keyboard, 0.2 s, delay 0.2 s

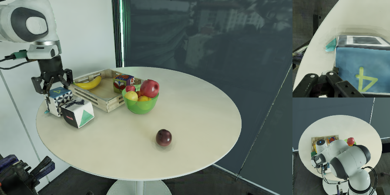R -345 321 561, -1 100 -3, 53 3 85, 71. Camera 387, 2 49 87, 100 -3 0

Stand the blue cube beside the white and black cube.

> x40
